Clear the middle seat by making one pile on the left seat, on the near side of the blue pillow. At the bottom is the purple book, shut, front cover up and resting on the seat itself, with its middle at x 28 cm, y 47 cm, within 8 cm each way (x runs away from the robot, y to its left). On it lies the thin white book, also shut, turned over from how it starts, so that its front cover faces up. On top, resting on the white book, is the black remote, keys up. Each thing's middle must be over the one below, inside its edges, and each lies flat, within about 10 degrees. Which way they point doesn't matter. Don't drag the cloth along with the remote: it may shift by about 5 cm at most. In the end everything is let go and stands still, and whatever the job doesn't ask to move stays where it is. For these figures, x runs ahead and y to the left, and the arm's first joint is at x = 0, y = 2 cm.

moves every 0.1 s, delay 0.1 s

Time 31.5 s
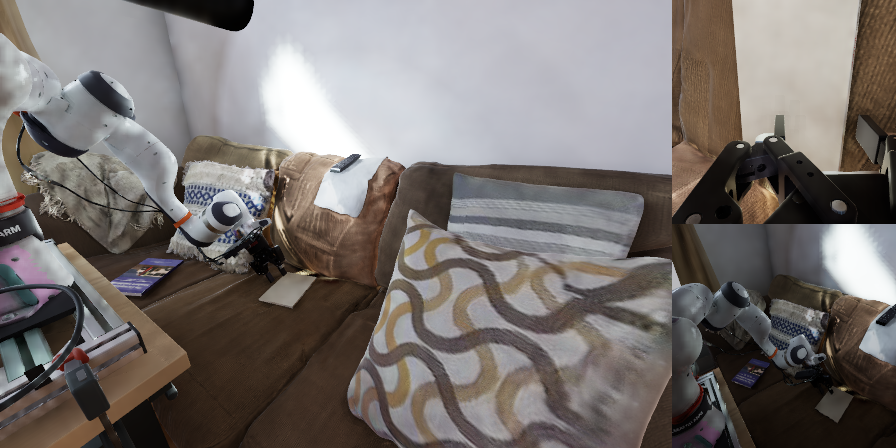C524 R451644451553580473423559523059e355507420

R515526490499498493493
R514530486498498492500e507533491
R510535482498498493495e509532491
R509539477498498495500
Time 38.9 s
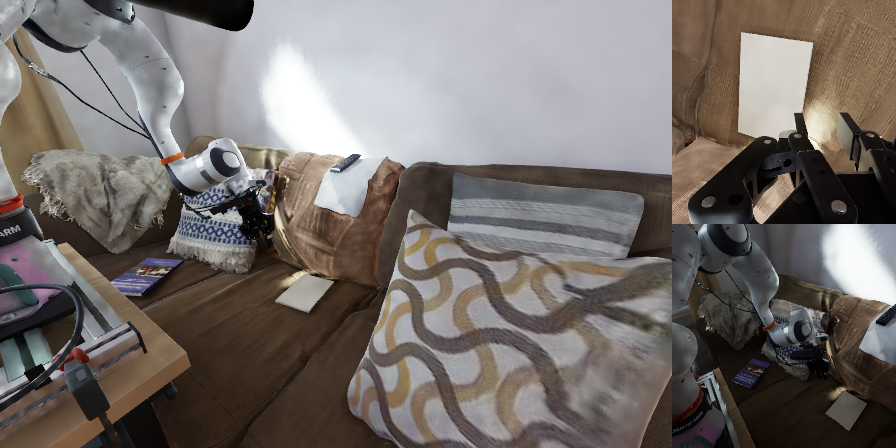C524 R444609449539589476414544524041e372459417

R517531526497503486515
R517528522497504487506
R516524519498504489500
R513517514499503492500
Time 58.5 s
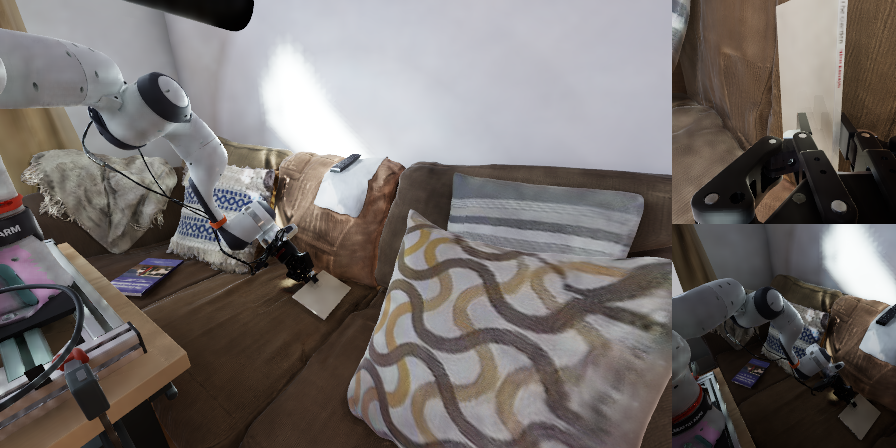C524 R482640441568560458447580527024e391505418

R507481500500500500487
R508476499500500500494
R504480498500500501485
R500484497501500501489
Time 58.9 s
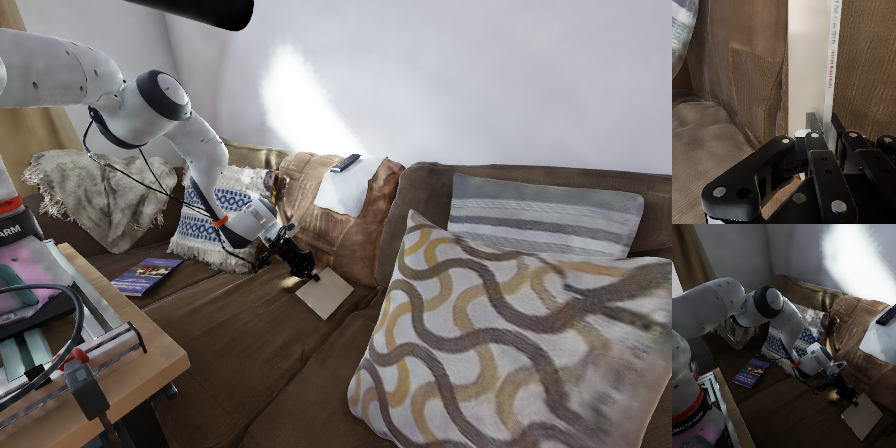C524 R485636441569558458448581526008e391504419

R496490497501501502492
R494494497501501502493e502486502
R494496497501501502493
R494496498501501502493
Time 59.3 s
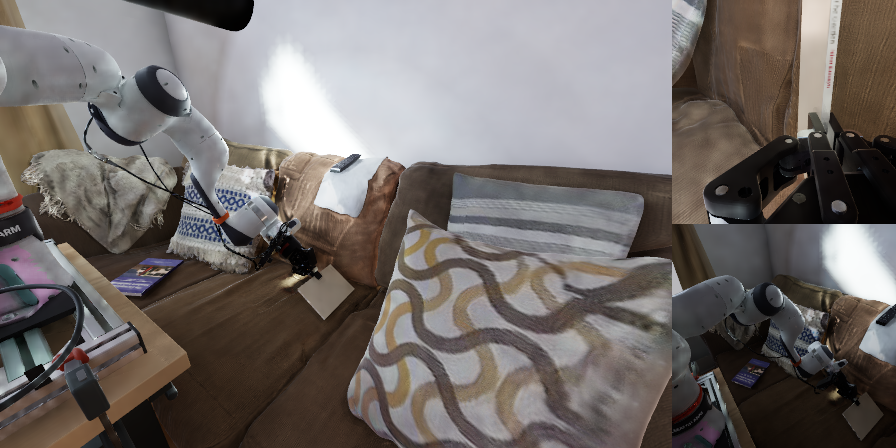C524 R486635441570558458448581525007e391502419

R494496499
R496496499
R498497499
hold
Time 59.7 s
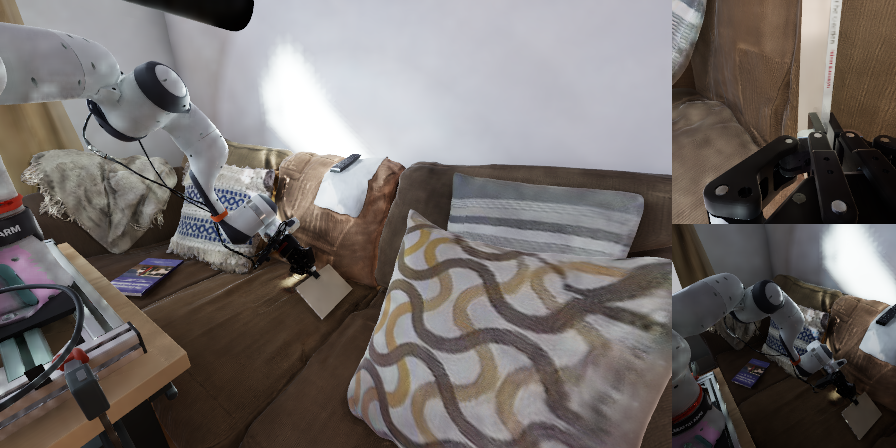C524 R484634441568559458446580526007e391499419

R500492496
R500484494
R491472493501500503493
R483461493502499505493
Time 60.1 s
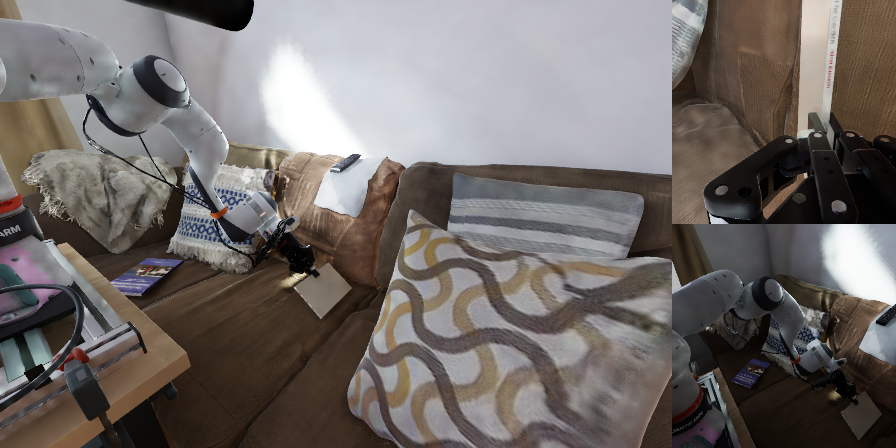C524 R484631439567561458446579527007e391494420

R469458495504499511493
R458457496505499515493
R451460496505499519493
R449463496504498521493
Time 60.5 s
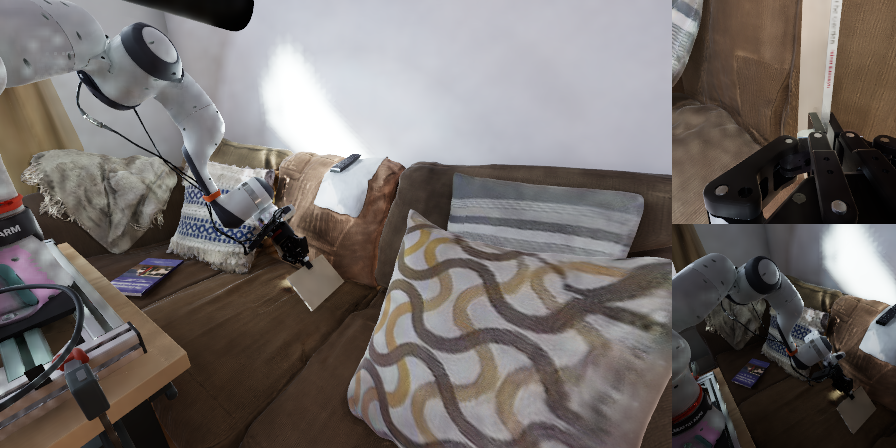C524 R475621440560571463437570532007e391479419

R461472495503498518493
R464474495504498518493
R466476496504498519493
R472481496503499516493
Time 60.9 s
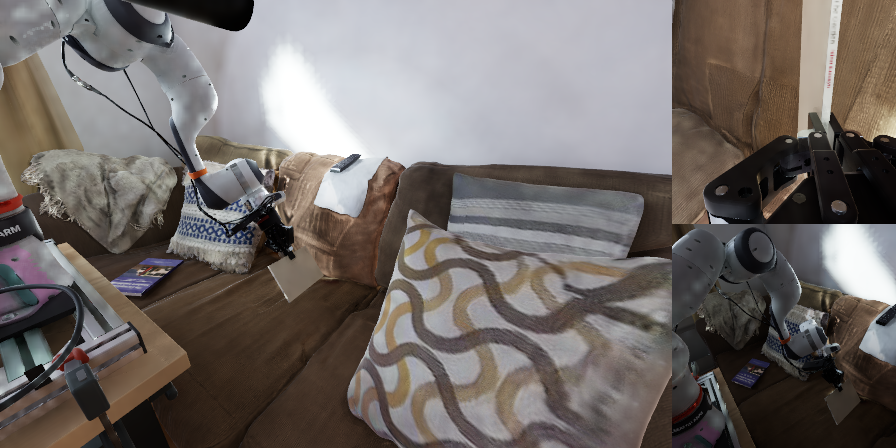C524 R462614440547582468424556533007e393462415

R474481497503500516493
R477482497503500514493
R479485498503500513493
R483487497503500512493
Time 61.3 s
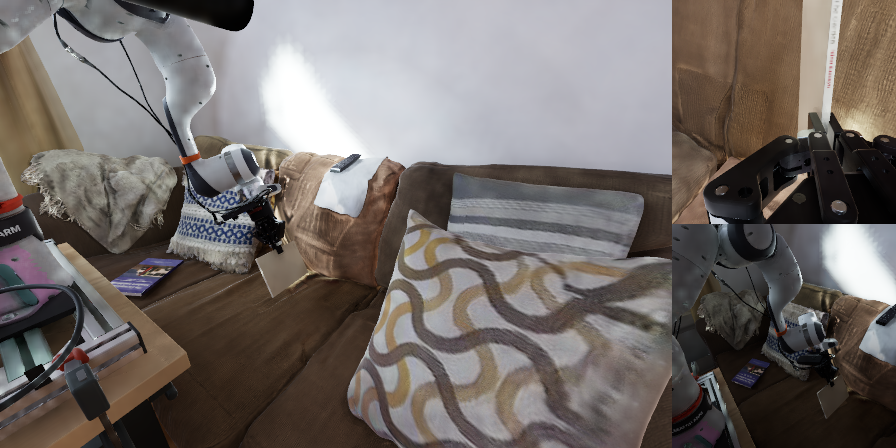C524 R453609441536589473417544534007e397453409

R489491497501500509493
R493493497501500508493
R495495497501501506493
R495497498501501506493
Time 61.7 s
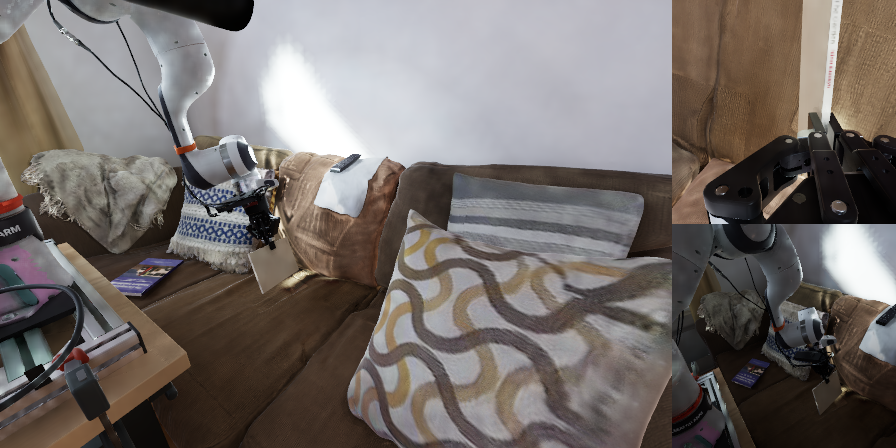C524 R448606441529592475413536534007e399447405

R496497498500501506493
R496497498500501506493
R497497499500501506493
R499498498500501505493
